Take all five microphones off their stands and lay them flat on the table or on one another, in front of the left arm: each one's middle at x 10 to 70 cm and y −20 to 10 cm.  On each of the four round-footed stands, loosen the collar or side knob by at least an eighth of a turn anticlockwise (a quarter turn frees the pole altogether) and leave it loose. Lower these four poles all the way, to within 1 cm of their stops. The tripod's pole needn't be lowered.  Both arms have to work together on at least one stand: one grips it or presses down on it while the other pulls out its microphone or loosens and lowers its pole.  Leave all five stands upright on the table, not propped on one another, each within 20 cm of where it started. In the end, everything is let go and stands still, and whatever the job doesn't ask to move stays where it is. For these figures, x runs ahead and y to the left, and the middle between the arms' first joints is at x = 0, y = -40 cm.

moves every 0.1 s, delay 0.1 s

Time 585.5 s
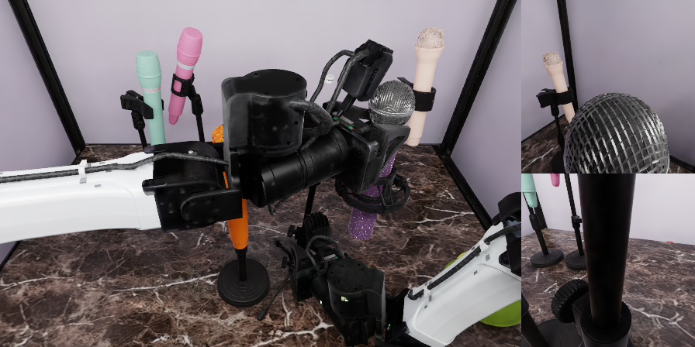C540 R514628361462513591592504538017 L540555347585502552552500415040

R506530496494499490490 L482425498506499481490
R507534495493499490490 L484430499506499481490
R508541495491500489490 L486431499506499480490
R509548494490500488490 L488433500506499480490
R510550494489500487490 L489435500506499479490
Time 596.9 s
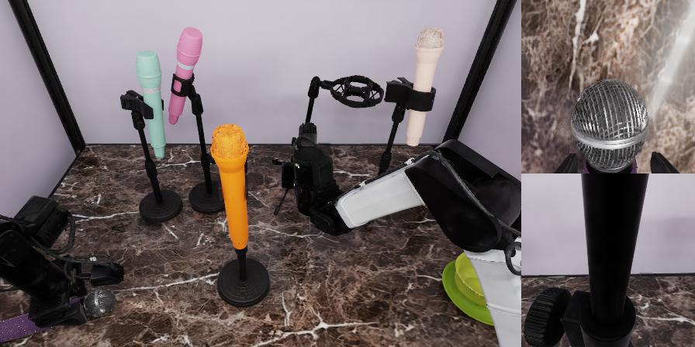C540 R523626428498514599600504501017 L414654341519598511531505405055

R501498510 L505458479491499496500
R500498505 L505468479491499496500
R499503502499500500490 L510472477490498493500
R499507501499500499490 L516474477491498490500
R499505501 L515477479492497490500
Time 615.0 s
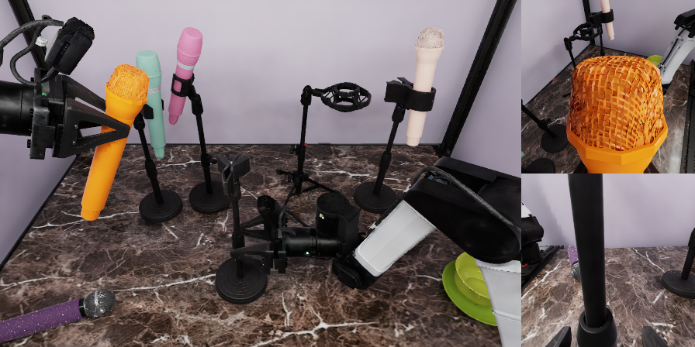C540 R485631362401504509509501600056 L455562353580546539541505409034

R500498509501522501500 L476551494493504517490
R501499509501521501500 L476551493492504517490
R503498509501522501500 L477550492492504517490
R504498509501522502500 L477550493492504517490
R505498508500522502500 L477552494491503517490
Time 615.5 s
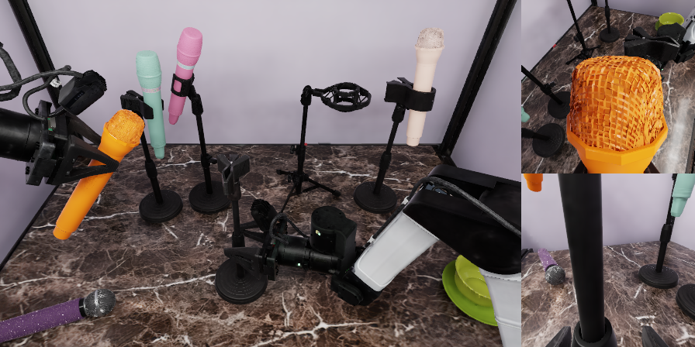C540 R484631364405505531531500595056 L446577355570562537540509409034

R505497507501521502500 L475553496490503518490
R507497507501521502500 L475554497490502518490
R508496507501521502500 L474554499490502518490
R508497506501522502500 L474555498489502518490
R509497506501522502500 L474553498489503518490
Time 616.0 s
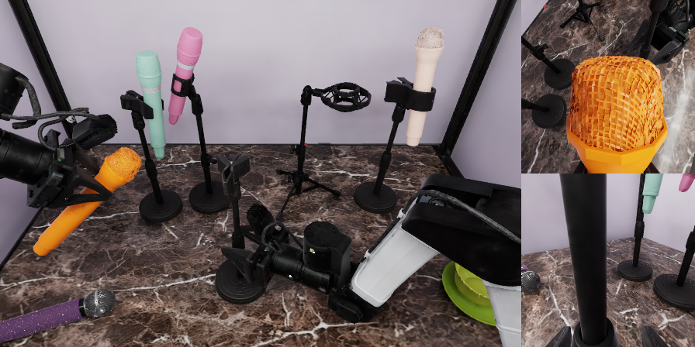C540 R484632365413506549549499587056 L439592357558574533539510408034

R509497505501522502500 L474553498489503518490
R510498506501522502500 L474553497488503518490
R510498506500522502500 L474553497488502518490
R509499506500521502500 L474551497488502518490
R508499505500521502500 L474551497488502518490
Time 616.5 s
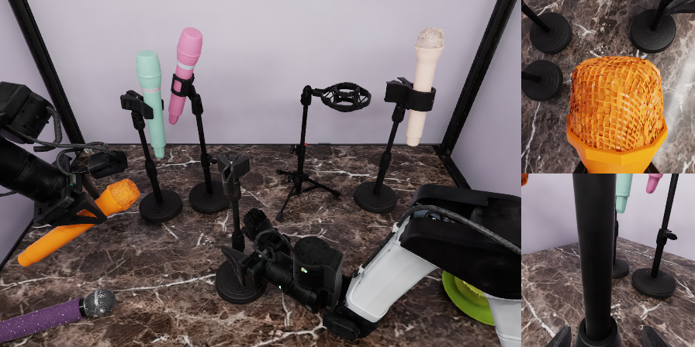C540 R485631365428505569569498572056 L430611360541588524536508407034

R506499505501521501500 L473550499489503518490
R505501505500521501500 L474549500490503517490
R502505503500517500500 L474549500490502517490
R500510501499514499500 L474548499490502517490
R498515499499511498500 L475545499490502516490
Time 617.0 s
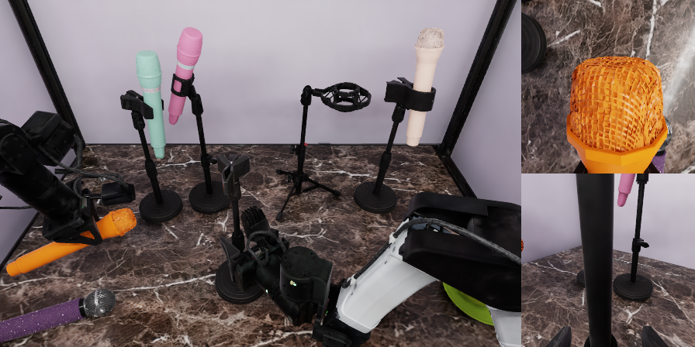C540 R486626366442500582582500558056 L422629363523596514534506406034

R498518499498508496500 L476546498490502515490
R499519499498505496500 L477547498490502514490
R500519500498504496500 L482538495491502512490
R500517501498502496500 L486537493492502509490
R499517500498502497500 L489536492493501507490
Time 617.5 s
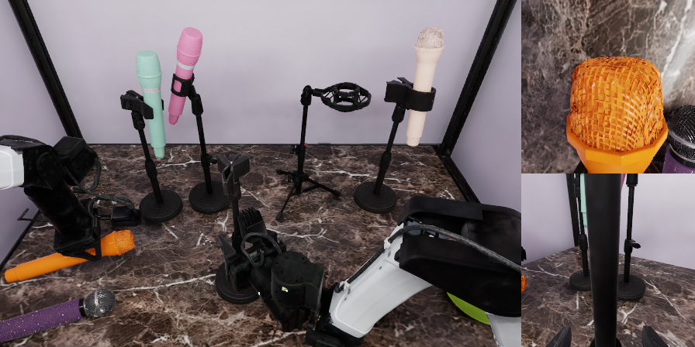C540 R486626366448500585585500552056 L416644366509599508532504405034

R498517499498501497500 L491537488493501505490
R498515499499501497500 L493536486493501504490
R498511499 L494529485493501503490
R499504499 L494523485494501502490
L495515485493501502523
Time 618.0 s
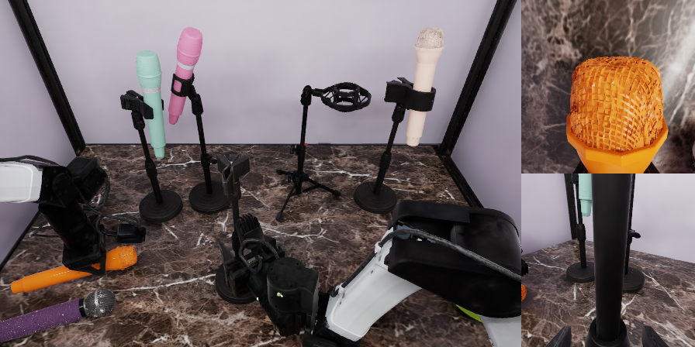C540 R485631365449504586586498552056 L415655366506600506532503405034

R500498500 L494510483493501502523
L494506481491501502522
R500498500 L493505478490501502500
R500498500 L493500476489501502500
L494496475489501502500
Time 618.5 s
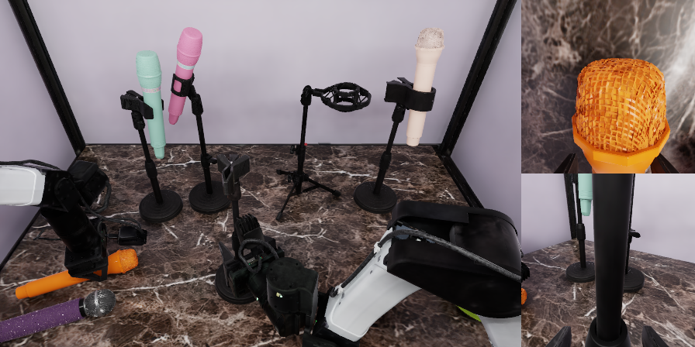C540 R485631365449504586586498551056 L415656366506600506532504405055

L494492475489501502500
L495489477490501502500
L496486480491501501500
L497483482492501501500
L497482483493500501500
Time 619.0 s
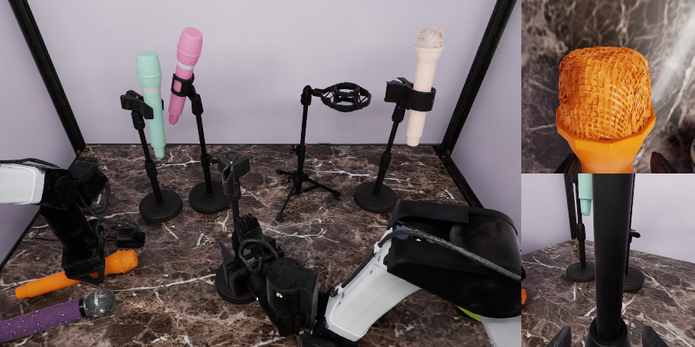C540 R485631365449504586586498551056 L414655364505600502532500405055

L497483483493500500500
L497486483493500500500
L498489483493500500500
L498491483493500500500
L498491484494500500500
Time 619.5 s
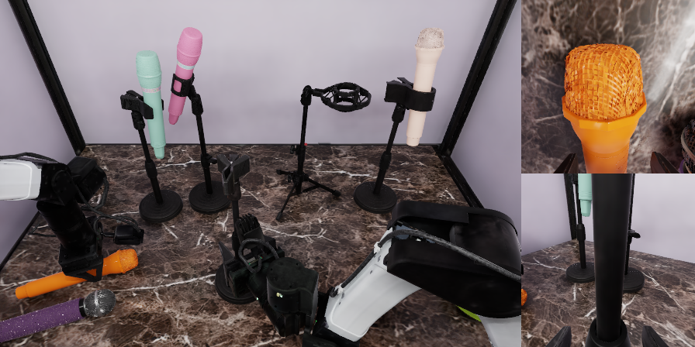C540 R485631365449503586586498551056 L414653363505600501532499405055

L498491485494500500500
L498491486494500500500
L498493486494500500500
L499496487495500500500
L498499488495500500500
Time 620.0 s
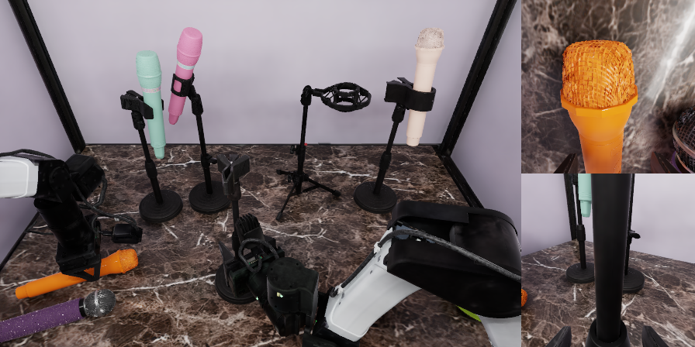C540 R485631365449503586586498551056 L414651362505600500532498405055

L499500491496500500500
L499501495
L500501498
hold
hold
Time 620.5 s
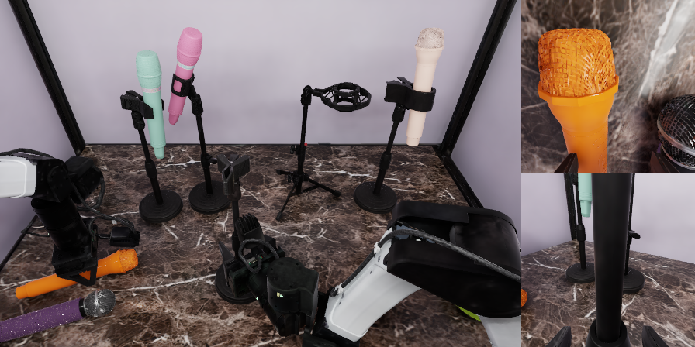C540 R485631365449503586586498551056 L413650359505600495532494405055

L500501502
L500501502
hold
L500501502
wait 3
L509482503503500496500
L519462505506500491500
L532450505510499484500
L541446501512498479500
L546453494510497475500
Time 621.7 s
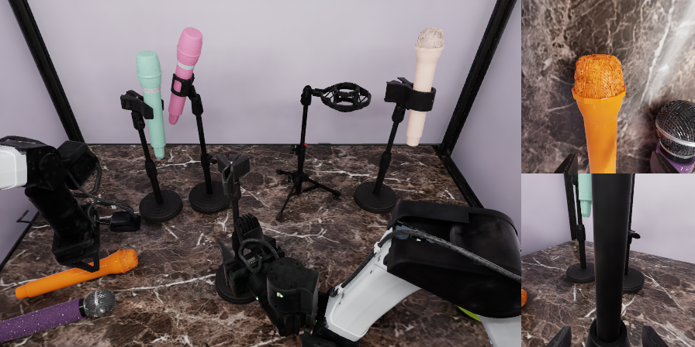C540 R485631365449503586586498551056 L419639363516599506531501405055

L548460492508496473500
L546464494507495473500
L546465498509495473500
L545467499510496472500
L543470499510496472500
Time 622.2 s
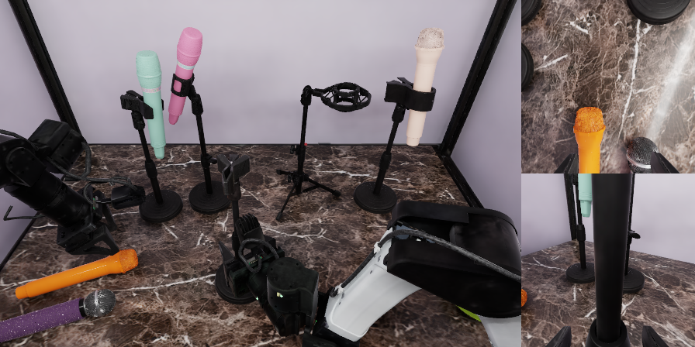C540 R485631365449503586586498551056 L432626361540590517534502406055

L542473499510497472500
L542473501510497472500
L542471503511498471500
L541470504512498471500
L541468504512498470500
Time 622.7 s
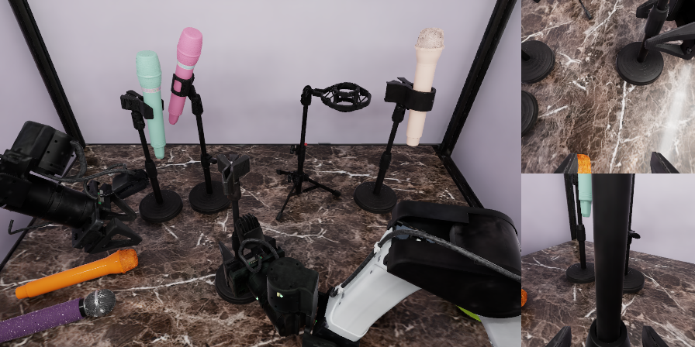C540 R485631365449503586586498551056 L445617360564572528537503407055

L541466504513498470500
L541463503513497469500
L540460503513497469500
L539456502514496468500
L538453504514495468500
